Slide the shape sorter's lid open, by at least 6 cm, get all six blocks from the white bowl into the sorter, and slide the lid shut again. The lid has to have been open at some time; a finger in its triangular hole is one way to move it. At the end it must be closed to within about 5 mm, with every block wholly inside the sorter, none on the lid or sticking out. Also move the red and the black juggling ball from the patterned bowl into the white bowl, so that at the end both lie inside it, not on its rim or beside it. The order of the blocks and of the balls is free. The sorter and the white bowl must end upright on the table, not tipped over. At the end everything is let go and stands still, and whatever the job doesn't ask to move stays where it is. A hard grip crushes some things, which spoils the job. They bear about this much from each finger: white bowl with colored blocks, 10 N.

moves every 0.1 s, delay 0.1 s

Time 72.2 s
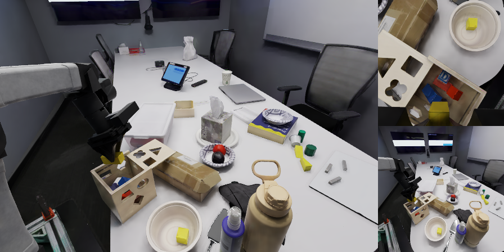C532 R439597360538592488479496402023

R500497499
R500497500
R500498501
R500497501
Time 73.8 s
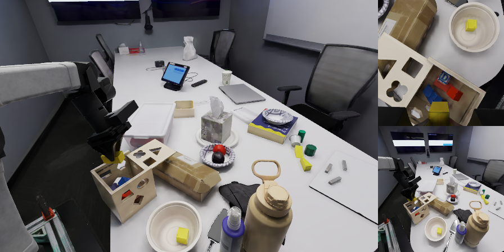C532 R440596360539592490478498402023

R520548494502518499500
R520553495502517498500
R517550500503515498500
R510541505502509498500
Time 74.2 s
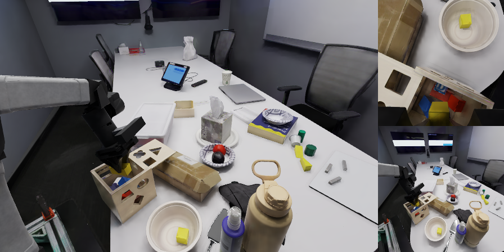C532 R444608357538591485465499406023

R507535505501506499500
R504526502499503499500
R502521498498502500500
R502517495497502500500
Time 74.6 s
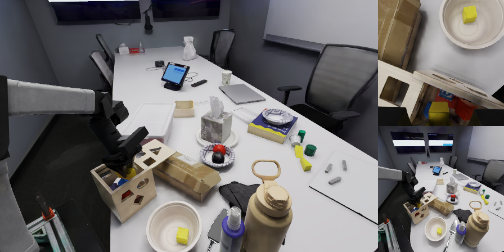C532 R446614360539591488460505408023

R501516493496502501500
R501515492495501501500
R500515492495501501500
R500514492495501501500
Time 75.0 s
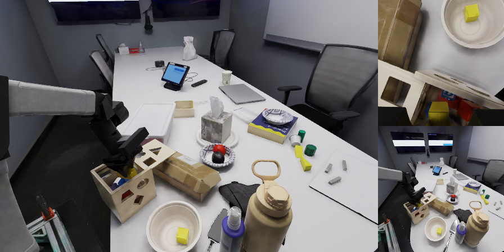C532 R446615360539591487460504408023

R501510494496501501500
R501504497
R501500500
hold
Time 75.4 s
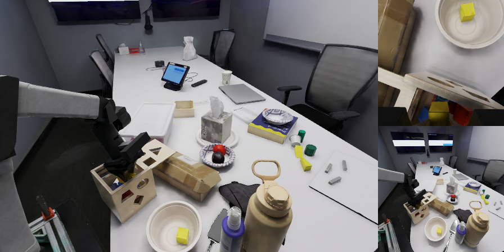C532 R446618358538591484459501409023

hold
R500499500500500500514
R500499500500500500514
R500499500500500500511
hold
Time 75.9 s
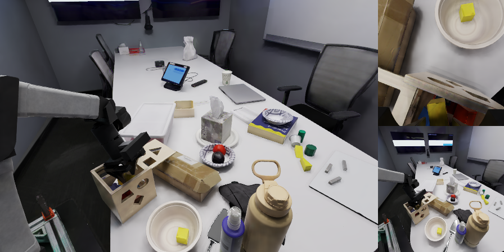C532 R446618358538591484459501409036

hold
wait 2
R500489500
R500479501
R501459500
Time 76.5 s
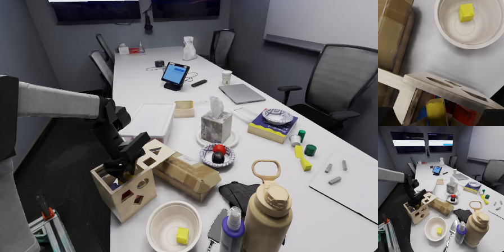C532 R446617358537591483459500409036

R502444499
R516446481500497500500
R529454463499493501500
R541474445496489502500
